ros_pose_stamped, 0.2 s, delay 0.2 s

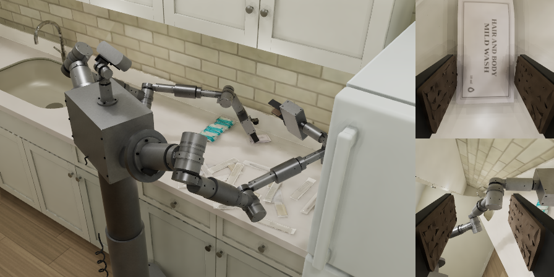R 591 -141 342, 2 100 1, 42 0 -91, 43. L 708 88 29, 42 -19 -89, -43 -90 0, 46. Camera -553 -1268 1275, 48 67 -56, 81 -59 0
right_pose: {position: {x: 0.5907, y: -0.1408, z: 0.3424}, orientation: {x: -0.690, y: -0.144, z: -0.157, w: 0.692}}
right_gripper: {position: 0.0429}
left_pose: {position: {x: 0.7081, y: 0.0875, z: 0.0294}, orientation: {x: 0.948, y: -0.215, z: 0.230, w: 0.050}}
left_gripper: {position: 0.0461}

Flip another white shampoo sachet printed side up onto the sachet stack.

right_pose: {position: {x: 0.5918, y: -0.1415, z: 0.3440}, orientation: {x: -0.690, y: -0.145, z: -0.158, w: 0.691}}
right_gripper: {position: 0.0423}
left_pose: {position: {x: 0.7085, y: 0.0872, z: 0.0263}, orientation: {x: 0.946, y: -0.217, z: 0.235, w: 0.052}}
left_gripper: {position: 0.0424}
